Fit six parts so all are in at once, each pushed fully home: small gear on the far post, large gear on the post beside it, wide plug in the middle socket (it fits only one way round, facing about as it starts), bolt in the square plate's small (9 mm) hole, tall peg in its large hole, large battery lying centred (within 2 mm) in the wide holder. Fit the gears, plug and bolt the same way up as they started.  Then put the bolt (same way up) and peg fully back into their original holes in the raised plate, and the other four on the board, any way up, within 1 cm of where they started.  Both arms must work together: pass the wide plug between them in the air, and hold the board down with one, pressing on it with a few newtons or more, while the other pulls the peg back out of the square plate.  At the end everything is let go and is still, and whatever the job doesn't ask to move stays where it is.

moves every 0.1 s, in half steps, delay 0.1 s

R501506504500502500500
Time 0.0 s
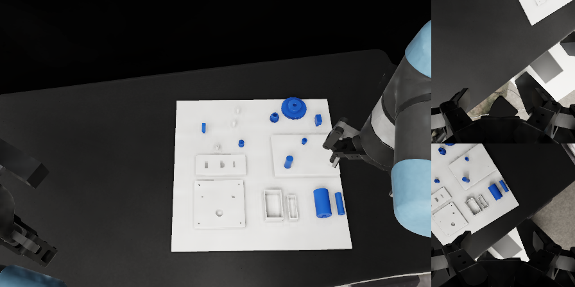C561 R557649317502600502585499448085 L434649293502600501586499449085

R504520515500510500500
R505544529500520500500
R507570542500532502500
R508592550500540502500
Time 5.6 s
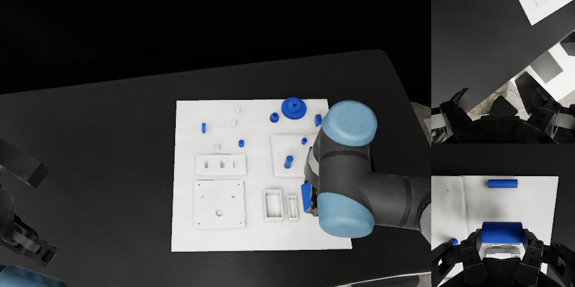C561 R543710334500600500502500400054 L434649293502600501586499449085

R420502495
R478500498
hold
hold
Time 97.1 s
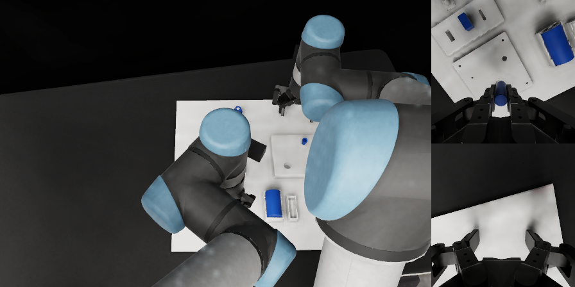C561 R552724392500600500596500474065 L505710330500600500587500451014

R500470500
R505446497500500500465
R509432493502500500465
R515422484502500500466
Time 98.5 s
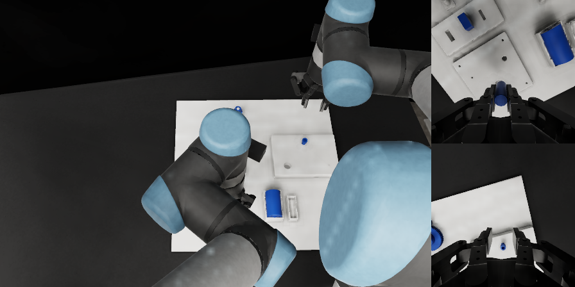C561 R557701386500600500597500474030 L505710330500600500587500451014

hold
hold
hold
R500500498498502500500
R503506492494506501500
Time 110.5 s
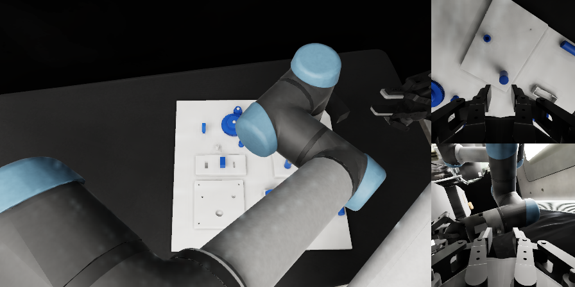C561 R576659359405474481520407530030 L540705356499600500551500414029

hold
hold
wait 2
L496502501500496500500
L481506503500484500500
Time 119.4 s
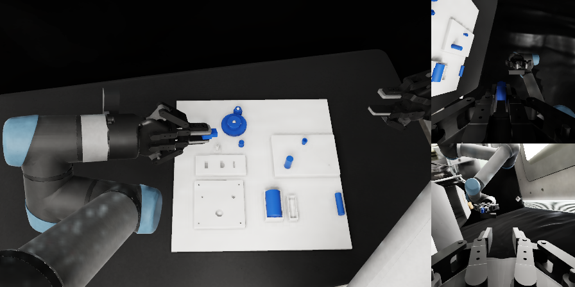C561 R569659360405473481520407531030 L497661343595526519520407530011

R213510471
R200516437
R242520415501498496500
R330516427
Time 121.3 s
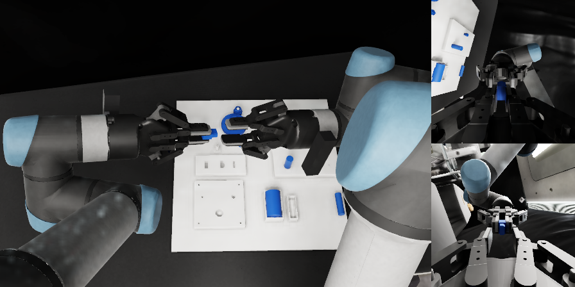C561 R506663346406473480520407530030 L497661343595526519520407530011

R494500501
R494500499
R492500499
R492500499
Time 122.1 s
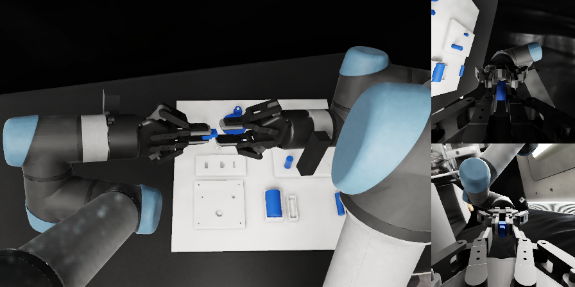C561 R504663345406473480520407530030 L497661343595526519520407530011

R496500499
R494498499
R494498499
R494498499
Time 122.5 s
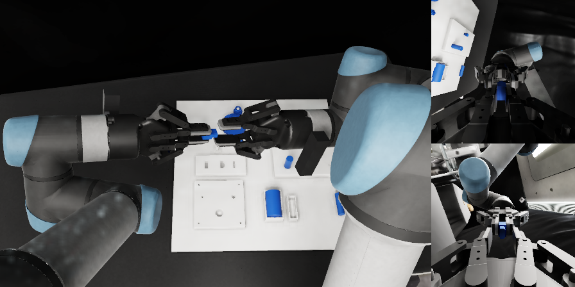C561 R503662345406473480520407530030 L497661343595526519520407530011

R494500501
R496500501
R496500501
R494500499
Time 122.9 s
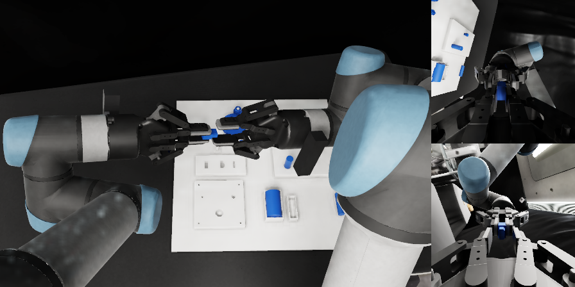C561 R502662345406473480520407530030 L497661343595526519520407530011

R494500499
R496500499500500500470
R498502500500500500470
R498502500500500500471
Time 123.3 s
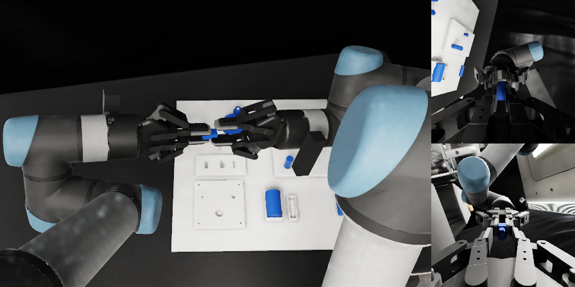C561 R501662345406473480520407530014 L497661343595526519520407530011

R500502502500500500486
R500500502500500500492
R500500500500500500492
R500500500500500500492
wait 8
L502500500500500500540
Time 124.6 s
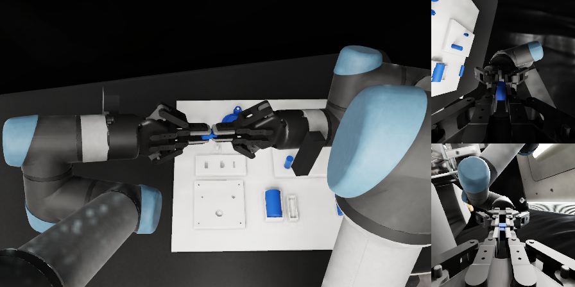C561 R501662345406473480520407530008 L497661343595526519520407530011

L502500500500500500540
L500500500500500500540
L500500500500500500540
L500500500500500500540
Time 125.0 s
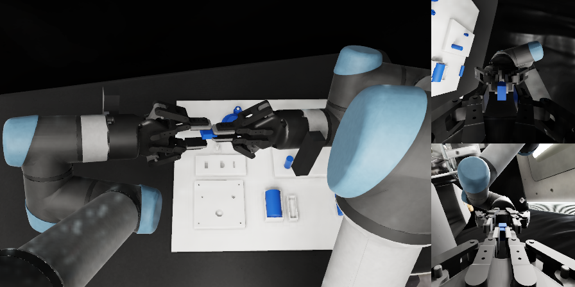C561 R501662345406473480520407530008 L497661343595526519520407530047

L502498500500500500537
L500498500500500500525
L500500500500500500513
hold
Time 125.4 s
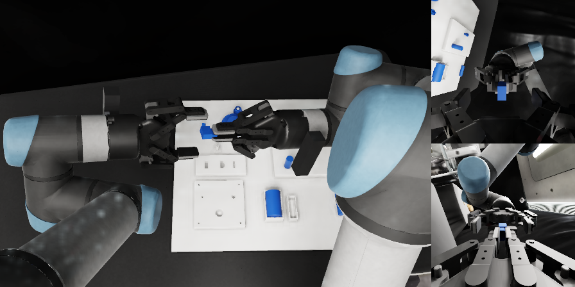C561 R501662345406473480520407530008 L497661343595526519520407531084

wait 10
L500498502
L499496506501498504500
L496494512505496509500
L491490515508496513500
L489490518512496516500
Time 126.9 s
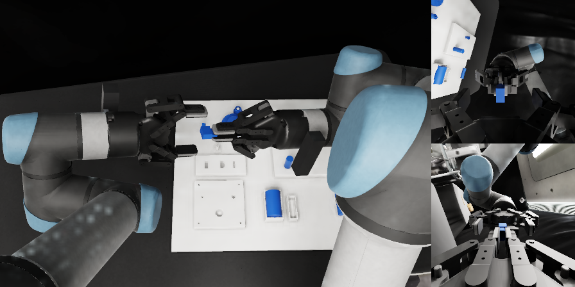C561 R501662345406473480520407530008 L496661345593530521523407529084

L485488520513496522500
L481488519514496527500
L475486514515496531500
L468486507517500535500
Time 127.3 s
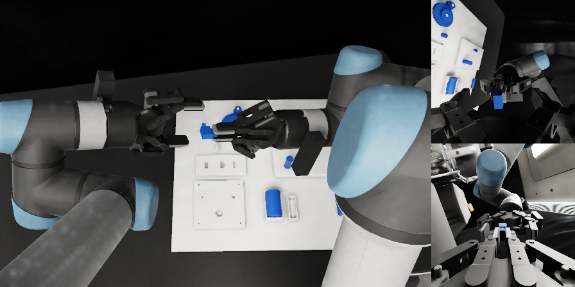C561 R501662345406473480520407530008 L492659348587543526538410523084

L462488500518502539500
L455488489517506543500
L449490477515510547500
L441490464514514549500
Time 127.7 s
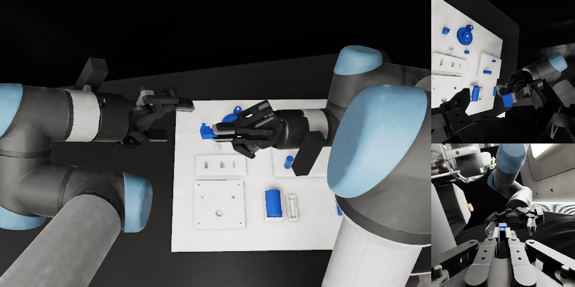C561 R501662345406473480520407530008 L484658347573562529561422513084

L433490452512520551500
L427490439510522550500
L423488429506526552500
L420488418504530549500
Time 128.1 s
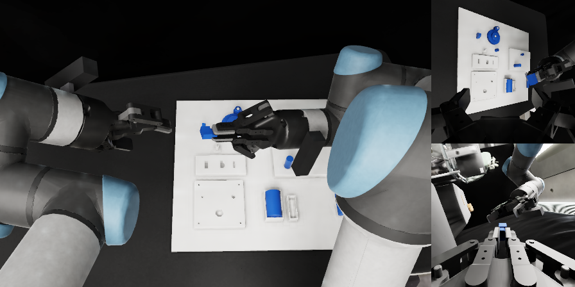C561 R501662345406473480520407530008 L471657336553581525584446499084

L417486411502534549500
L414484405500536547500
L415482401497536544500
L417480401495536540500
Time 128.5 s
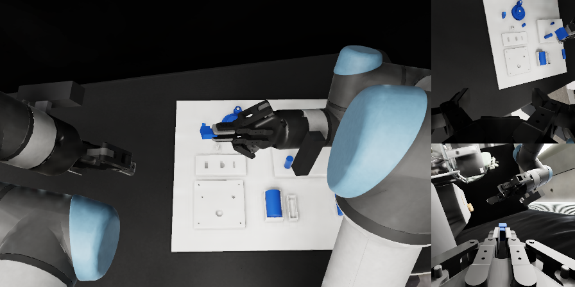C561 R501662345406473480520407530008 L455655319530594515594473479084

L423480404494536536500
L427480411493534533500
L434480418491530529500
L445482430492526523500
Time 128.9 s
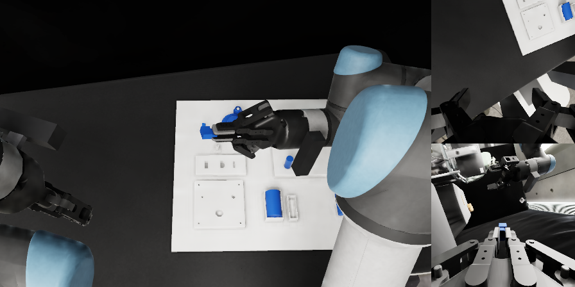C561 R501662345406473480520407530008 L441652302511599505591492460084

L455484442495522517500
L466488458496516513500
L480492474497510508500
L491496490
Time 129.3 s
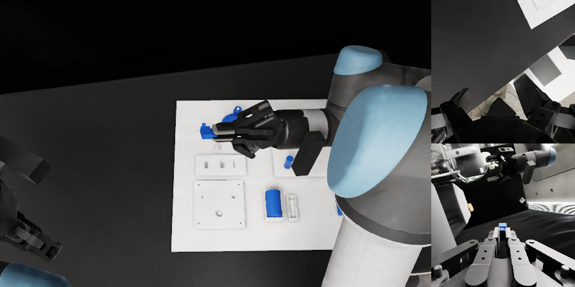C561 R501662345406473480520407530008 L434650293502600501587499450084

hold
hold
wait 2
R500500498504500499492
R504500490520498501492
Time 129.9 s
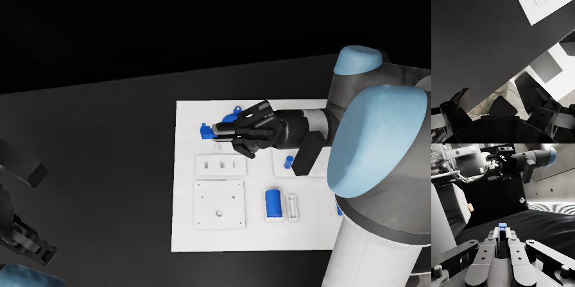C561 R501662345406474480520406529008 L434649293502600500586499449084

R509498481542494505492
R515500470565488511492
R522504463583484512492
R529514460599478514492
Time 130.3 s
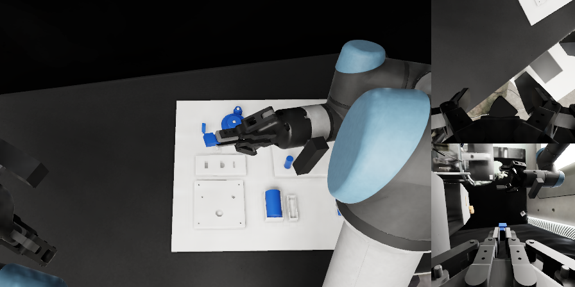C561 R504663340409479465524403496008 L434649293502600500586499449084

R536524463609474516492
R545534471615466517492
R554542482619462515492
R561550498619456514492
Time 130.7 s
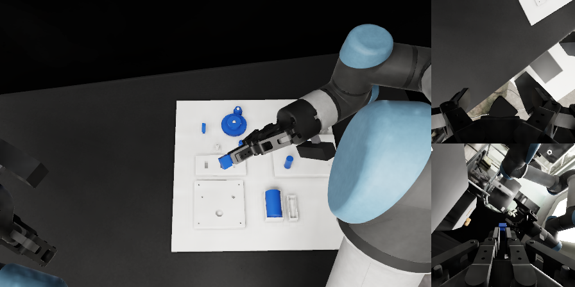C561 R512669334419505441540431440008 L434649293502600500586499449084

R568552517616452511492
R573548536608448508492
R575538551599448504492
R571528560587448500492
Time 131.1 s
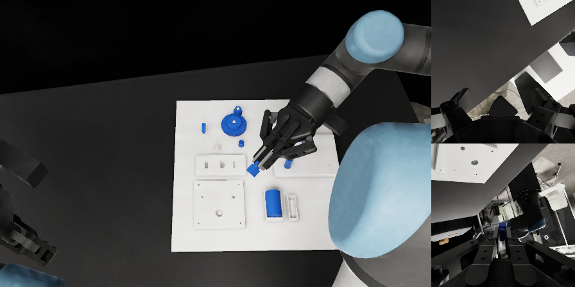C561 R525679340439546436566485426008 L434649293502600500586499449084

R567518564576454496492
R557508560562460494492
R543500548545470495492
R525496531527482496492
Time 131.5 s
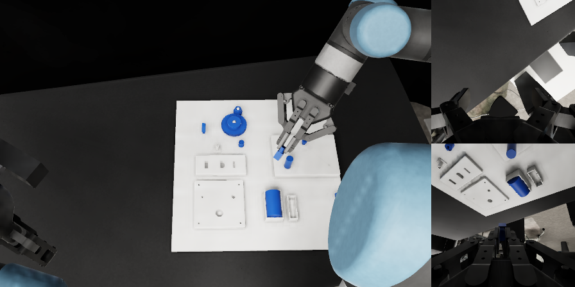C561 R536682350456572446583510445008 L434649293502600500586499449084

R510496514512492498492
R501496504
hold
R500496500
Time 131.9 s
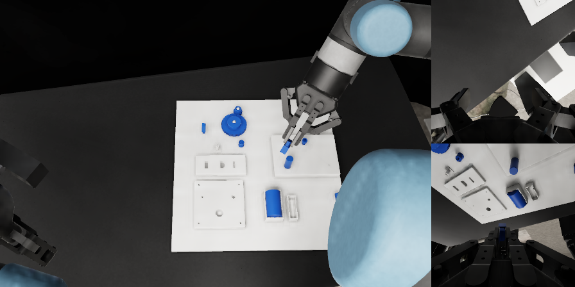C561 R538682352459575449585512449008 L434649293502600500586499449084

R500496500
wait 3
R503504505
R510518514508494499492
R521540530517488497492
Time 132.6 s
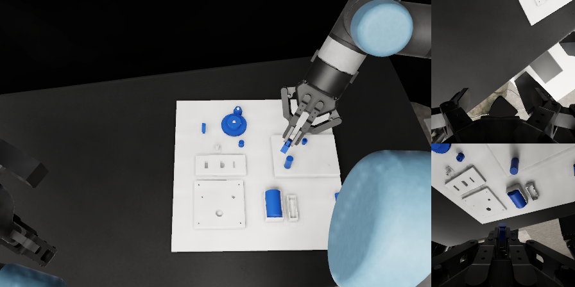C561 R538682353459576450586512450008 L434649293502600500586499449084

R531560544527480494492
R540574555532476491492
R547582562536472490492
R551584569539470486492
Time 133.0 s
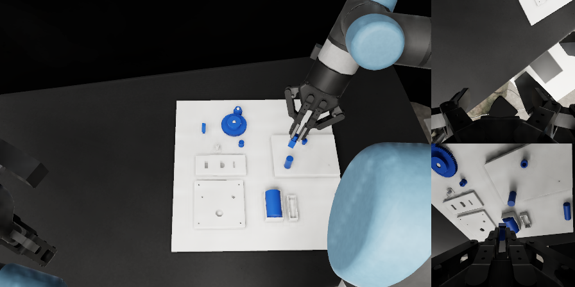C561 R545694363470587462593517466008 L434649293502600500586499449084

R555582572541466484492
R555576572539466482492
R553568570537468482492
R548558565533472481492
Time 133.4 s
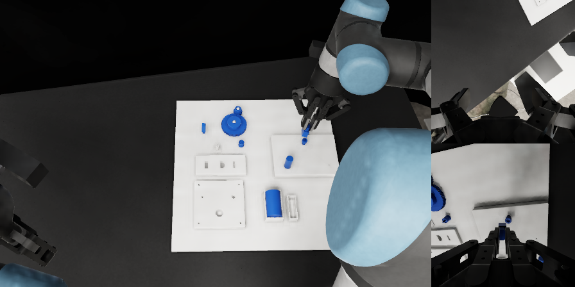C561 R555706377487597482599512490008 L434649293502600500586499449084

R544546556529476483492
R538536543523480484492
R527528531516484486492
R517520517510490491492
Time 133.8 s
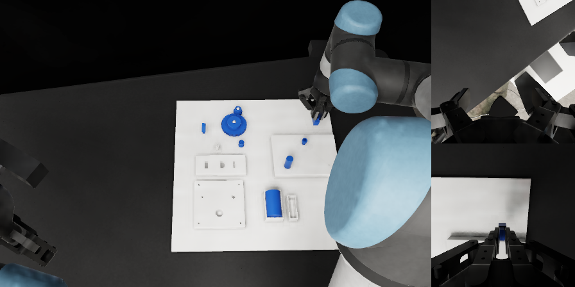C561 R563712387499600499600501505008 L434649293502600500586499449084

R507514505
R501510496
R499510494
R501510494
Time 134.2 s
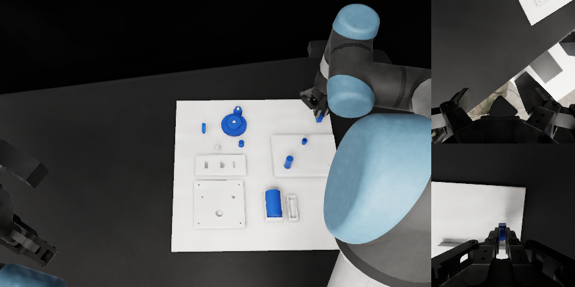C561 R563713388500600501600499507008 L434649293502600500586499449084

R501508496
R501508496
R500506498
R500504498
hold
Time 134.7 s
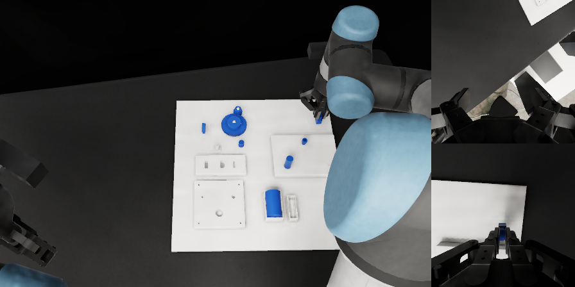C561 R563714387500600500600500507008 L434649293502600500586499449084

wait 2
R500502500
R500504500
R500506500
R500506500
R500506500
R500504500
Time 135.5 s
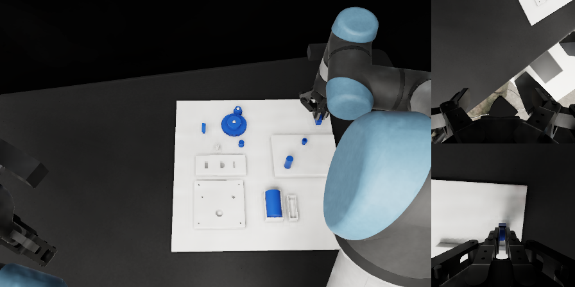C561 R563715387500600500600500507008 L434649293502600500586499449084

R500504498
R500506498
R500506500
R500506500
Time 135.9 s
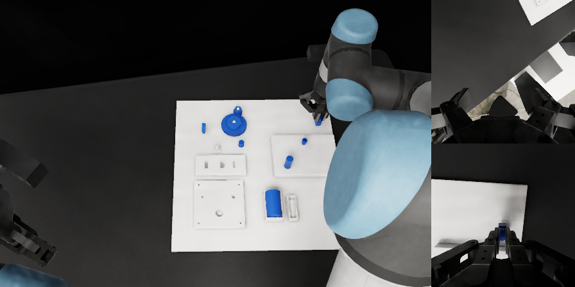C561 R563716387500600500600500507008 L434649293502600500586499449084

R500506500
hold
hold
R500502500
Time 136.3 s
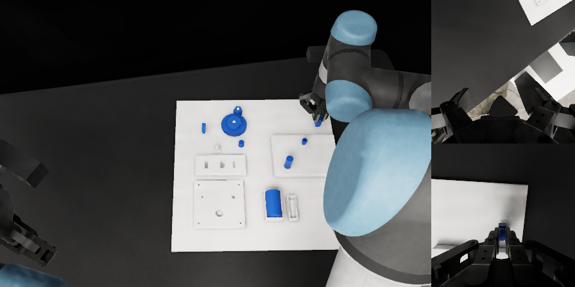C561 R563716387500600500600500507008 L434649293502600500586499449084

R500504500
R500504500
R500504500
R500504500
R500504500
R500504500
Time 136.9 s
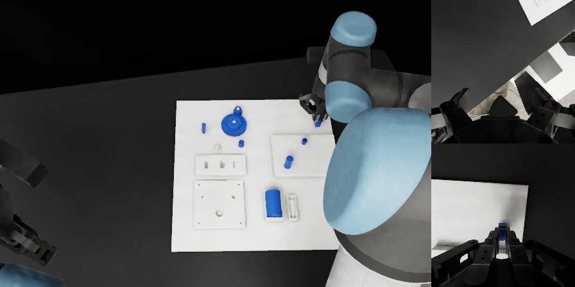C561 R563717387500600500600500507008 L434649293502600500586499449084

R500500500
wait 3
R500500500500500500514
R500500500500500500514
R500496500500500500514
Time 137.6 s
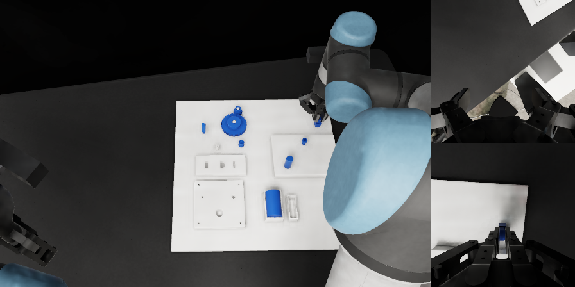C561 R563717387500600500600500507017 L434649293502600500586499449084

R500492500500500500505
R500482500
R500472502
R493460505502500500512
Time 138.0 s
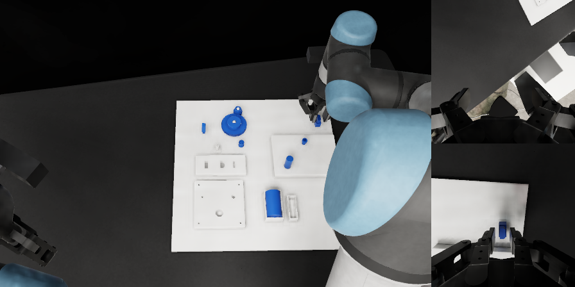C561 R563715387500600499600500507022 L434649293502600500586499449084

R485452506502500500512
R487462506502500500511
R493478505
R499492504
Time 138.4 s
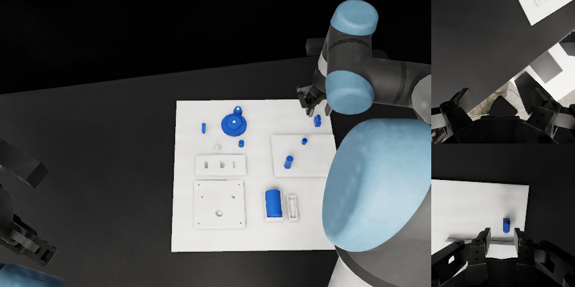C561 R562710387500600499600500507034 L434649293502600500586499449084

R499492504
R499492504
R499494504
R500496502
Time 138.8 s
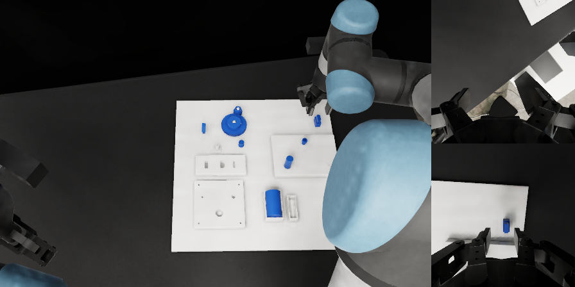C561 R562710387500600500600500507034 L434649293502600500586499449084

hold
hold
hold
R489502502500502500500
R464504512500508500500
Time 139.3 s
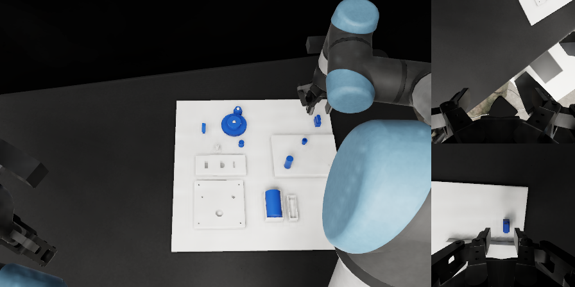C561 R561709388500600500600500507034 L434649293502600500586499449084

R427508523500516500500
R392516529500524500500
R368522529498528500500
R354524525498530500500
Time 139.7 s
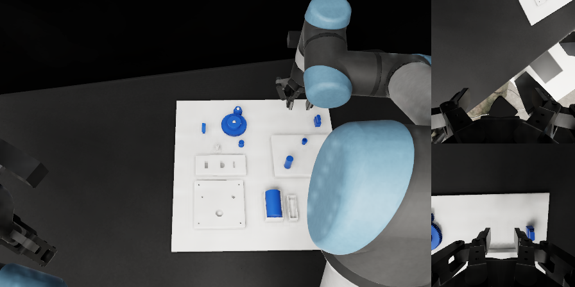C561 R544711392500600501600500494034 L434649293502600500586499449084

R353524518498530500500
R365524510498526500500
R390524504498522500500
R429518499498514500500
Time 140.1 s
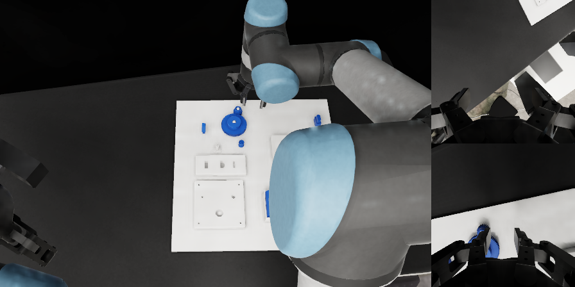C561 R519714395500600500597500477034 L434649293502600500586499449084

R468512497500506500500
R492508499
R500508500
R500506498
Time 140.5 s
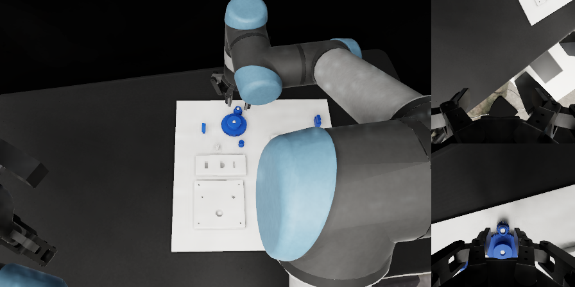C561 R515714395500600501597500474034 L434649293502600500586499449084

R500506498
R500506498
R500506498
R500504500
hold
